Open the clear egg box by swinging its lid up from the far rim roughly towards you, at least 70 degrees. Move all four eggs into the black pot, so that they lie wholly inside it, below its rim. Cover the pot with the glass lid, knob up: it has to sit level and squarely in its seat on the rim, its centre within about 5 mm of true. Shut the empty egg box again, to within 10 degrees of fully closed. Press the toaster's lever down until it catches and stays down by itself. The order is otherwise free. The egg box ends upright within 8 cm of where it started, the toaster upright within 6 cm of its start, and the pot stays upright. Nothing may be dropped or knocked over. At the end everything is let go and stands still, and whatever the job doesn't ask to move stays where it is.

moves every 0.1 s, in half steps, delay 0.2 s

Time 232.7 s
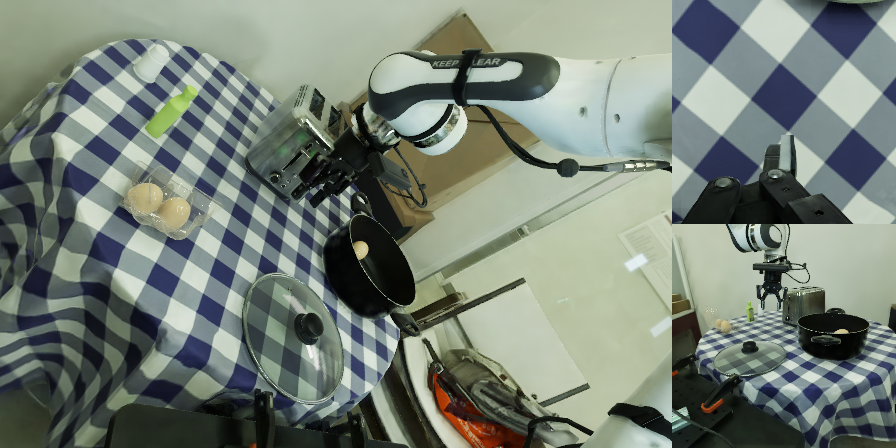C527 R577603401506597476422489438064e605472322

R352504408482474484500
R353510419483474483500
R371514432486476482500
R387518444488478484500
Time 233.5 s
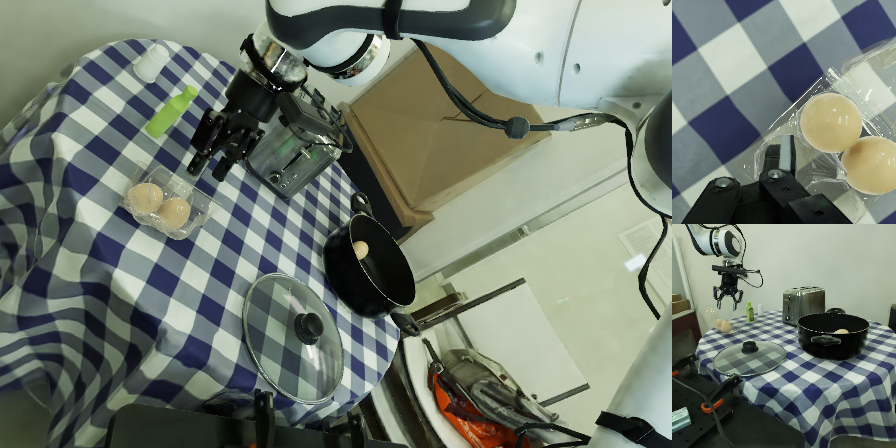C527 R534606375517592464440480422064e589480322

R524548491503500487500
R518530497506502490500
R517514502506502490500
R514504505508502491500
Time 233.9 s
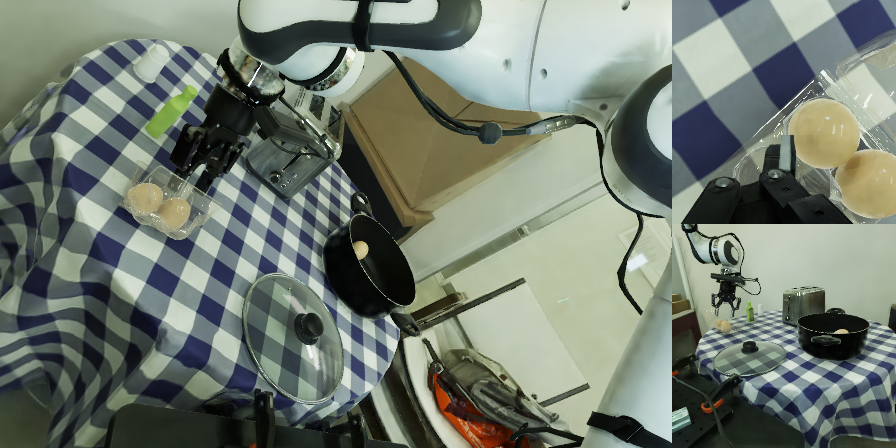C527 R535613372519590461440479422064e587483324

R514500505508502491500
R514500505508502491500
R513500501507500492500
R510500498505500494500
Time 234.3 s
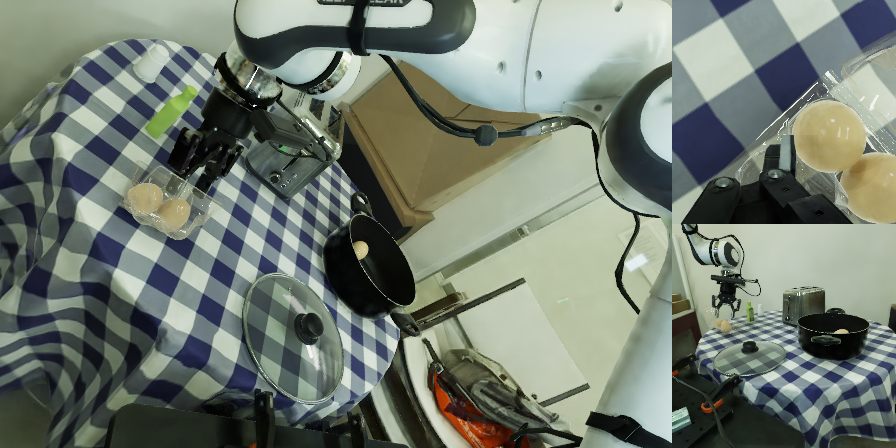C527 R535614373520590462440481423064e586484324

R507500495
R505498494
R505498497
R507496498
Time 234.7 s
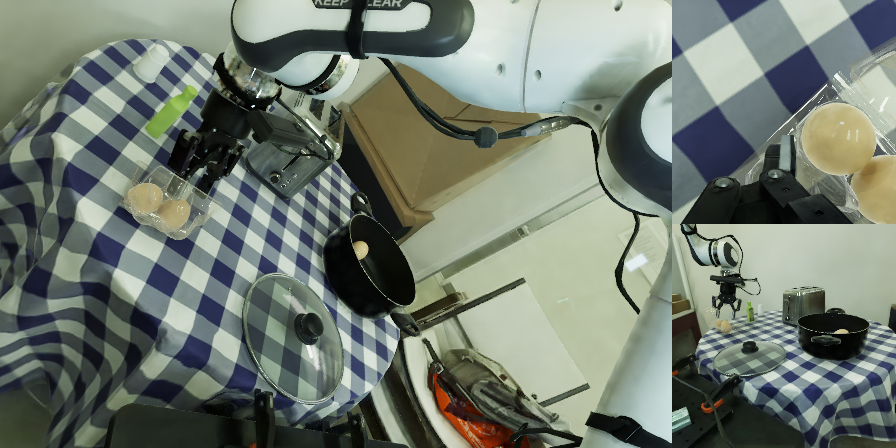C527 R536614373522591464439484422064e586484324

R506494500
R503494500
hold
hold
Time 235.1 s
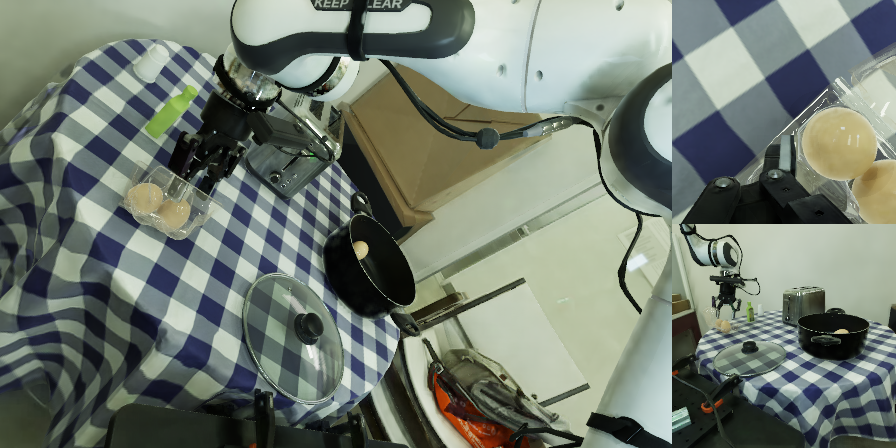C527 R537614373522591464439484422064e586483323

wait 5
R496512505499494502500
R492522509499488502500
R493530508499488502500
R496538505499490502500
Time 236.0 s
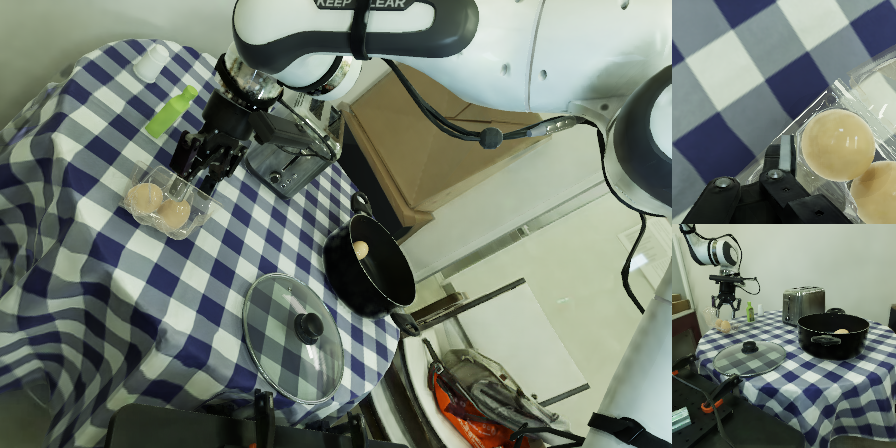C527 R537614373523591465440485422064e586483323

R499540502499494502500
R501542498
R503534500
R502528501
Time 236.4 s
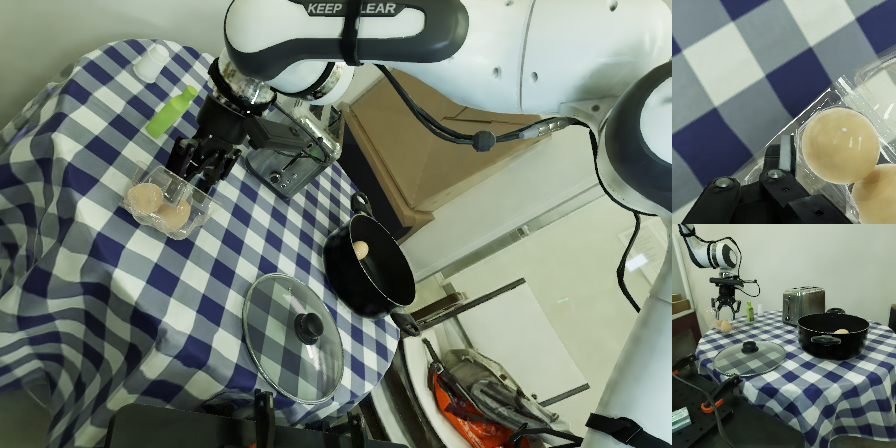C527 R536617372523591465441484420064e585484324

R500520503
R500516506
R500514506
R500512506
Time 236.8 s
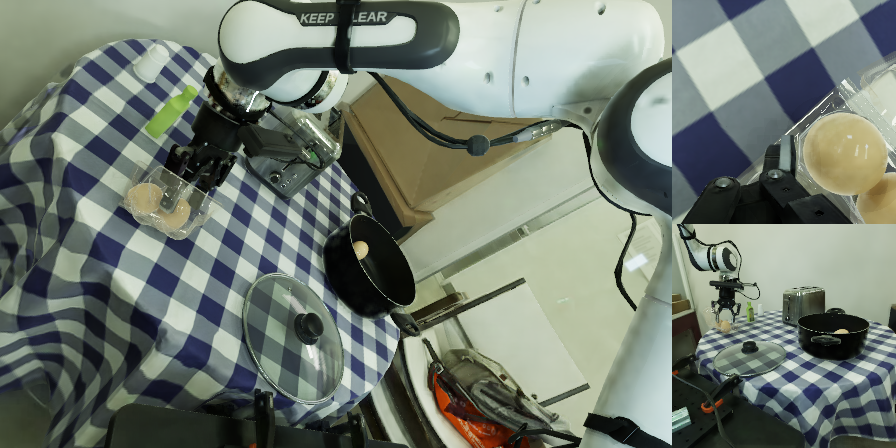C527 R537619372523591465441484420064e585485324

R499512507498494499467
R498508506498496499467
R496506507500496500470
R493502508499498502479
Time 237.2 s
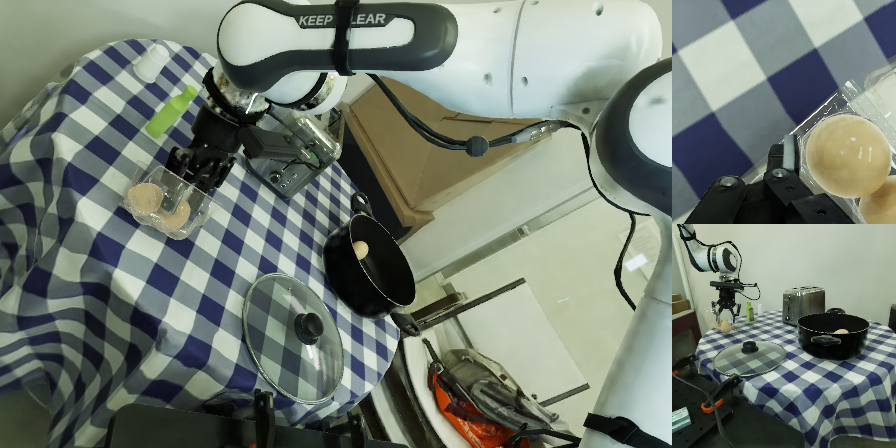C527 R537621372524591465443484419047e585485324

R493496508499500502488
R492494506500500500489
R493480508500500500489
R493468508
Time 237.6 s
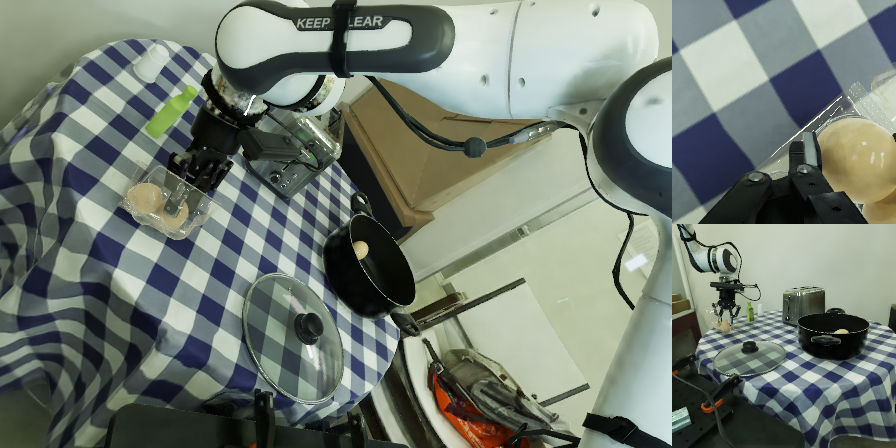C527 R537621372524591466443484419042e585485324

R488446514
R484428518
R489414522
R493408526
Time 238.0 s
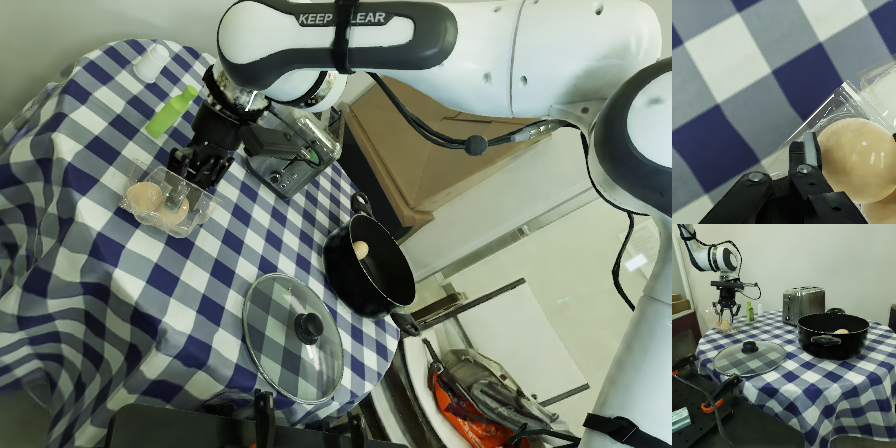C527 R536618374523591466443485419042e585485324

R532420531500500500490
R567434535503500503490
R620444542506502505490
R660450545509502508490
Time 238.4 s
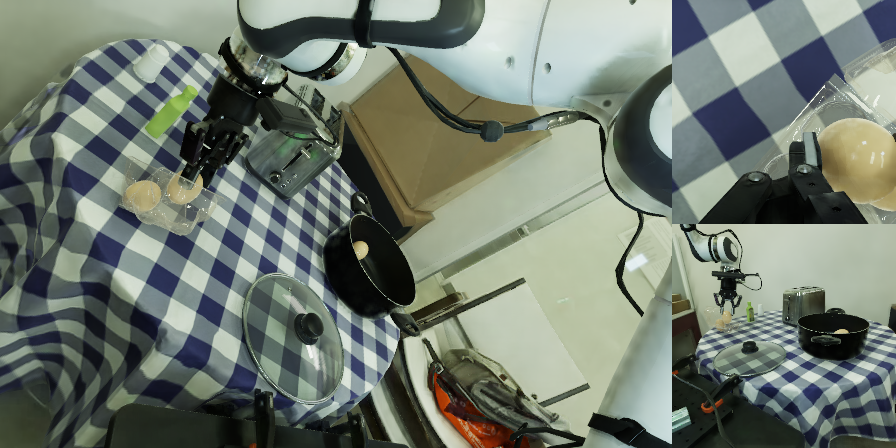C527 R537608379523592468444486418042e588481322

R683450546512502511490
R688448543515502513490
R685446537515502513490
R681446534515502513490
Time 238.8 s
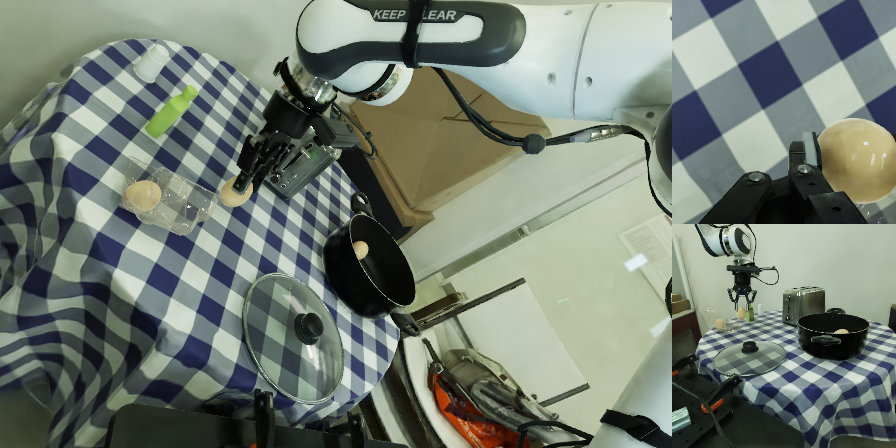C527 R561603390520594473443489418042e597474320

R676448532515500513490
R674450535518500513490
R672452537518500513490
R673454540518500513490
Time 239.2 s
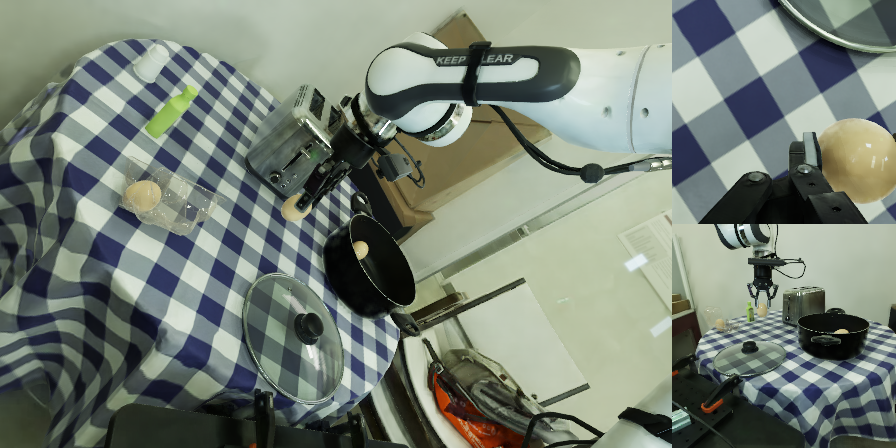C527 R588597399514597481443492418042e609467316

R671454541516500512490
R669456544515502513490
R665456546517502515490
R659458546515502516490
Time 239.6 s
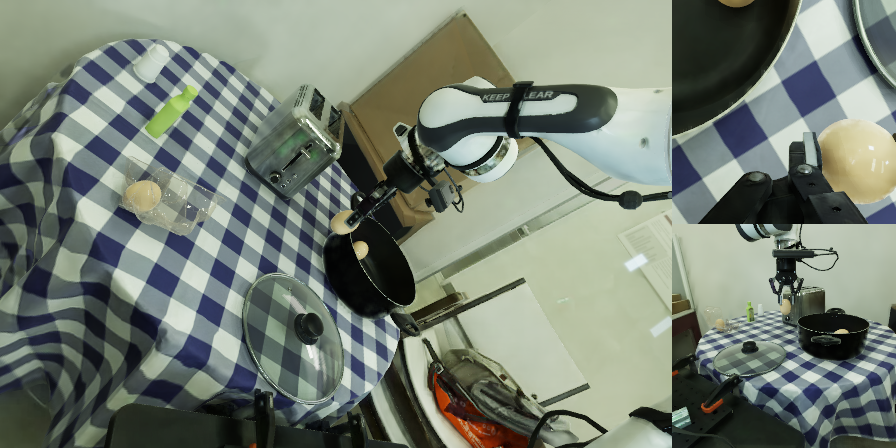C527 R620591408509599490444497418042e619464313

R639464545515502516490
R621470545515502516490
R585492540512502513490
R556512536508502512490
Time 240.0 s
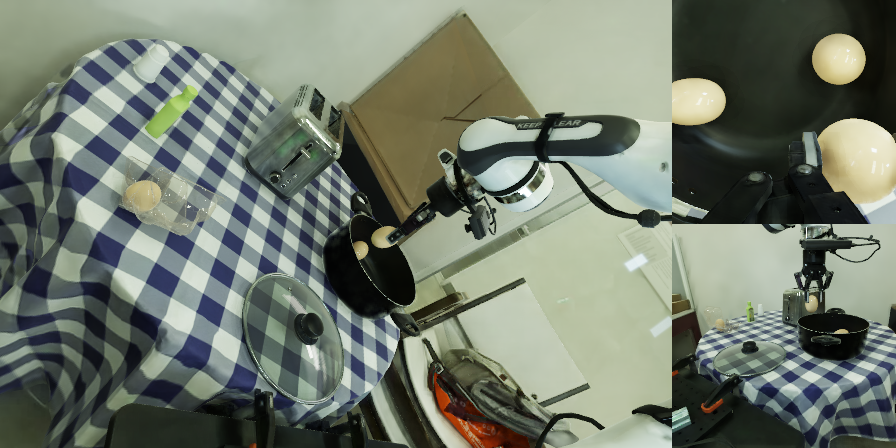C527 R642588413505600496443500418042e625463313

R527538529505502510490
R510558525503502508490
R500548521502502507490
R496532520502502507490
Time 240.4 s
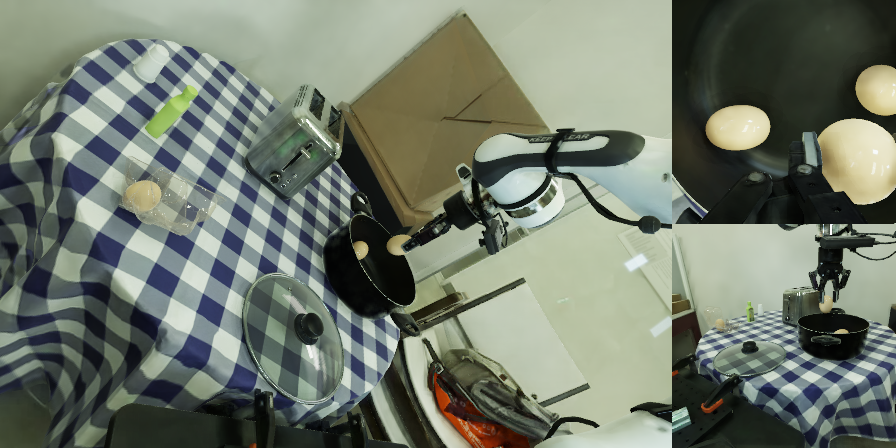C527 R650590415503600500443501418042e628464315

R494512519502502507490
R494498519502504507490
R494494516502504507490
R494496516502504507490
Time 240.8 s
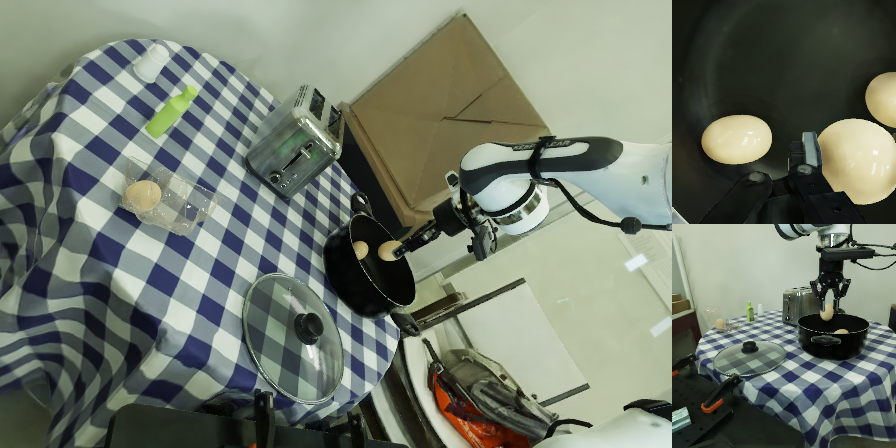C527 R650595416503600499444501417042e628466318

R495498512502502507490
R498502506
hold
hold
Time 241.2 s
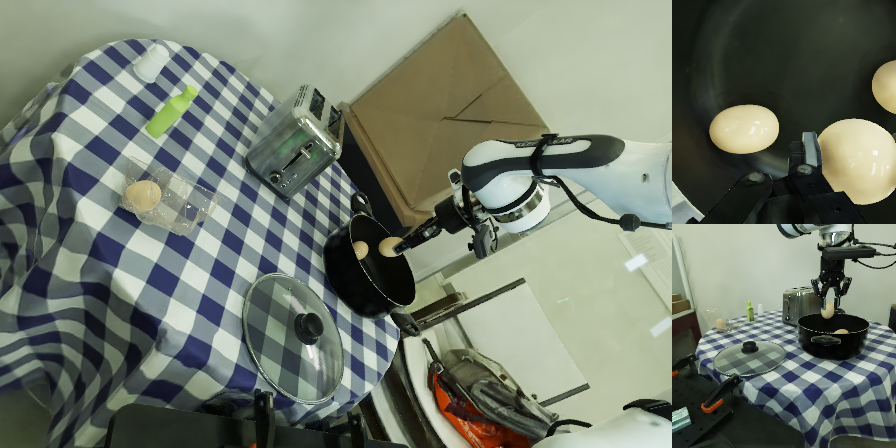C527 R650594418500600501443501418042e628467318

hold
R497498497
R497498497
R500498497
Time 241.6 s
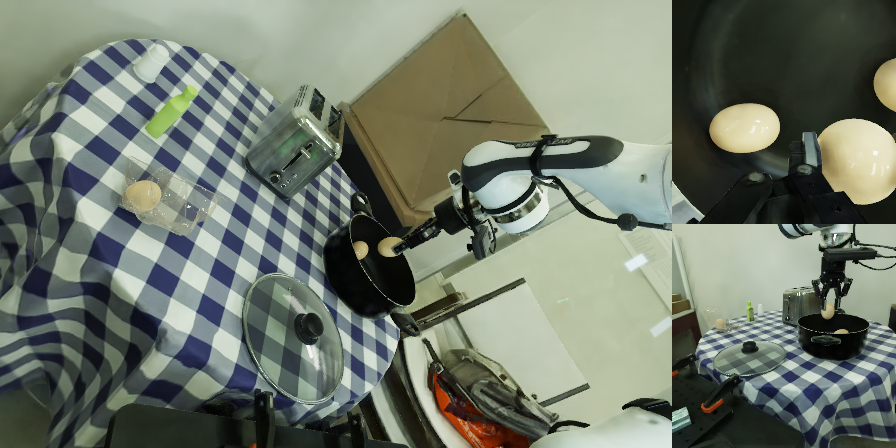C527 R649595418500600501443500418042e629467319

R500498497
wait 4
R522514487
R544532477
R570560463
R589582453
R577600461
R556608472
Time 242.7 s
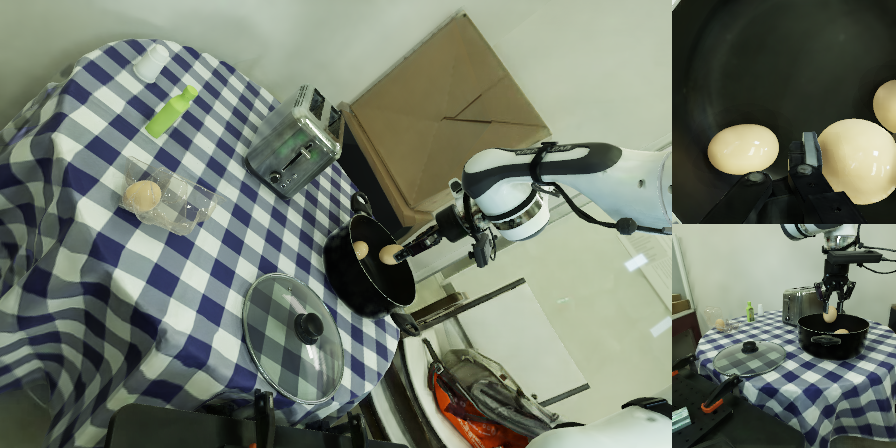C527 R658601413499600499443498418042e632469321

R527600487
R508590497
R499570504
R498554506
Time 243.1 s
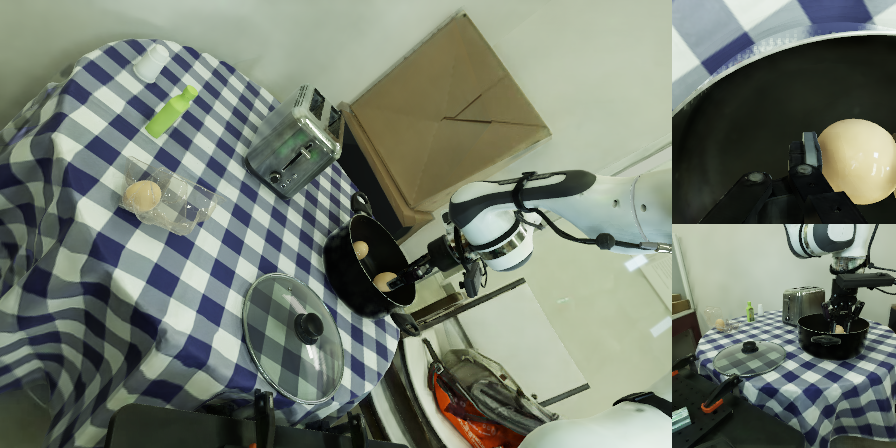C527 R664614410499600498442498418042e634473325

R501534508
R502520510
R504510511504500498522
R504504511504500498522
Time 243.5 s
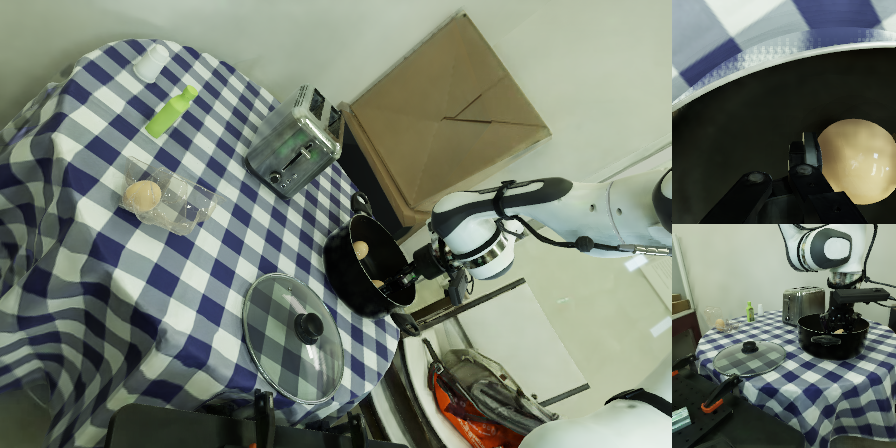C527 R663620409499600498442498418042e635476328

R504470511504500498521
R503440508504500498512
R493400502
R481368491
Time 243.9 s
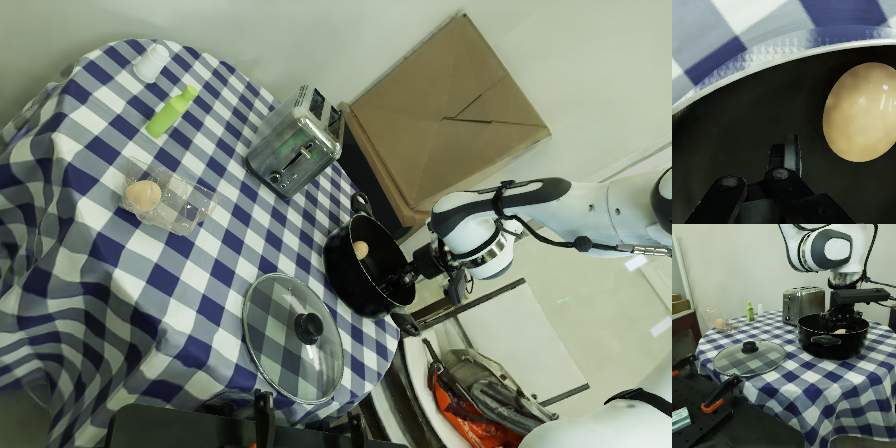C527 R664619411499600499443499418064e634475327

R452372476500508497500
R425390464497516495500
R377434443494526492500
R341472430492534491500
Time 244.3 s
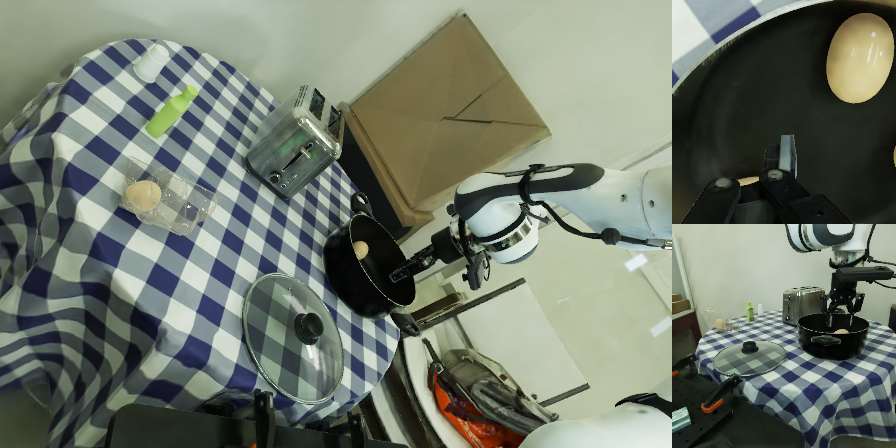C527 R659602413497600501441499419064e632469321

R318498420492538488500
R312508417492540488500
R315508420495540488500
R319506424496540489500
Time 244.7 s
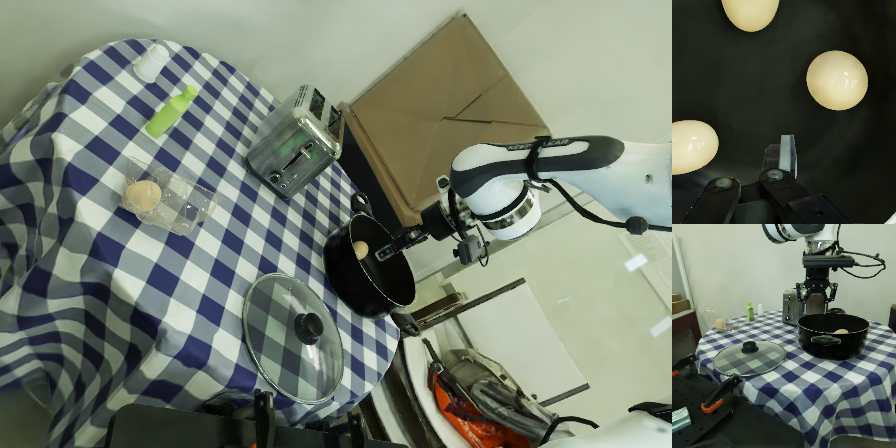C527 R632599405499600495429496430064e624464314

R324504428498542487500
R324502431499542489500
R325504432499542489500
R325504432496542489500
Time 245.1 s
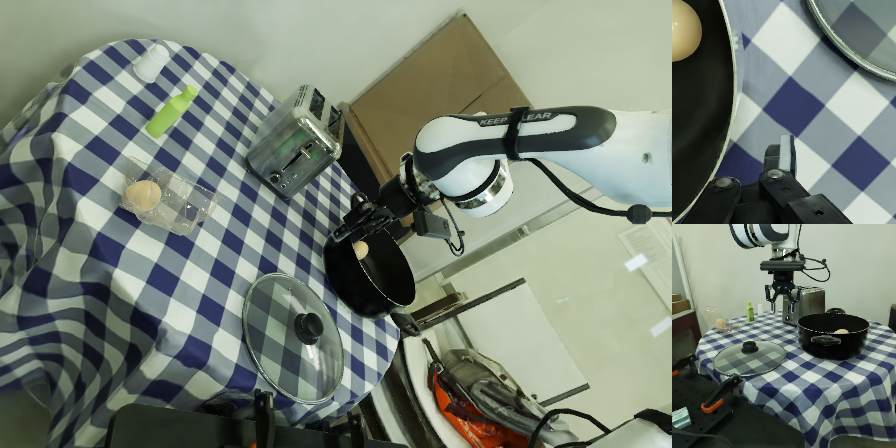C527 R599601396500600491416496446064e614462310

R325504432496542489500
R326508435496542489500
R323510444495542490500
R319514448495544490500
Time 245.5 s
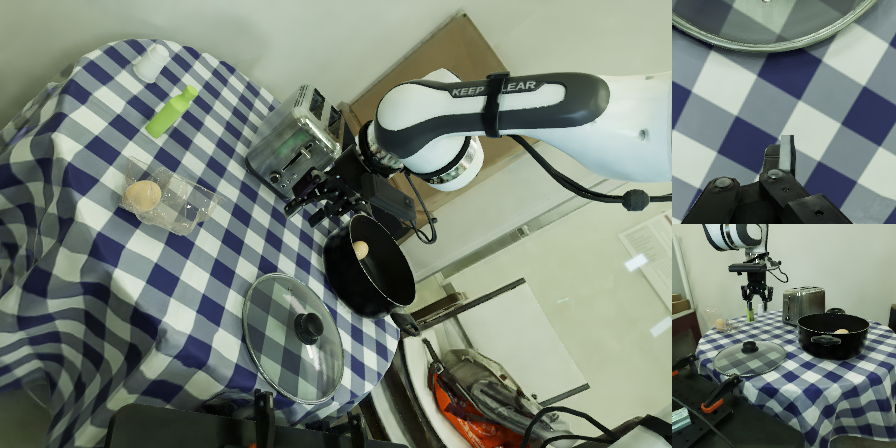C527 R571601385502599489407497463064e606463308

R317520454494544492500
R314524457492544491500
R330526463494540492500
R348526467494538492500
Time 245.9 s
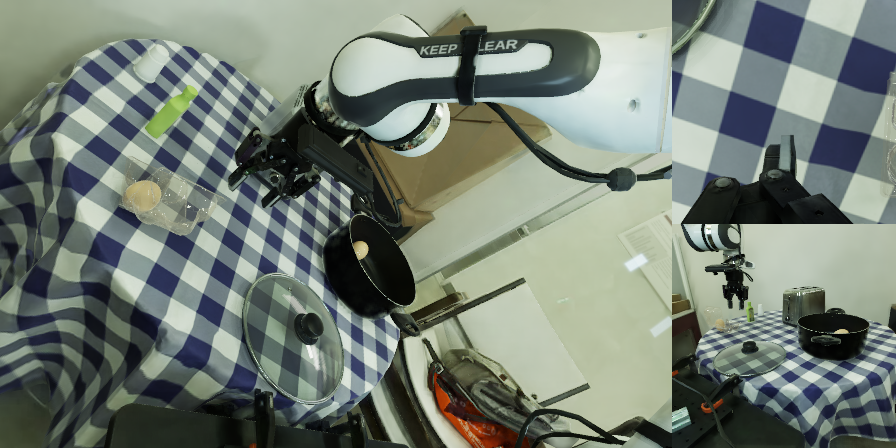C527 R546602378502599486402498478064e599465308

R392540477497530492500
R427554484498524493500
R464568490498516493500
R485578492498512496500
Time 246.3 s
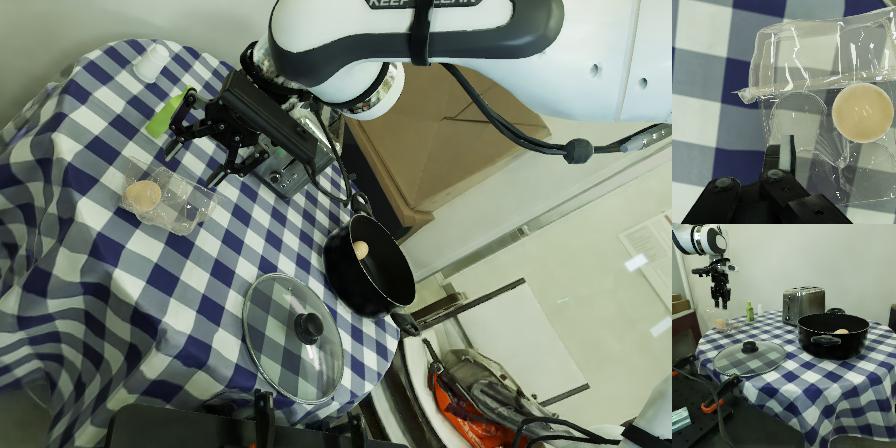C527 R526606372502598483400500492064e590471311

R493562499500510497500
R493542502504508498500
R493522505504508498500
R493510505506506500500
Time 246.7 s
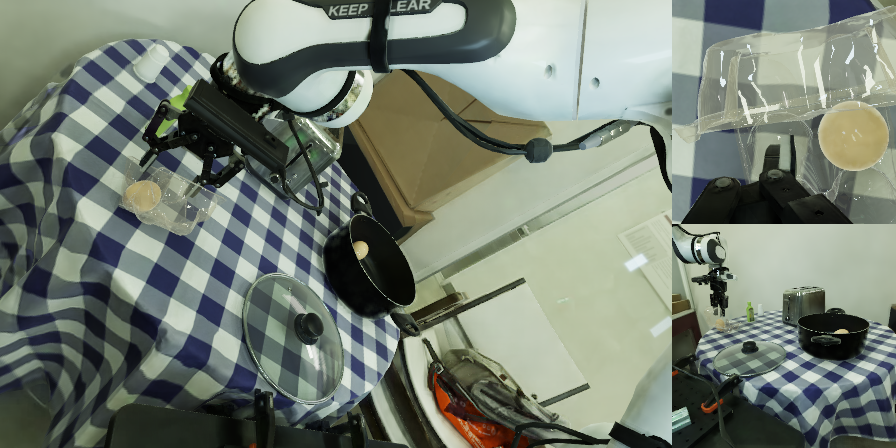C527 R526614371503598481400502493064e586474314

R493504505506506500500
R495506503504506498500
R496506502504506498500
R497506500
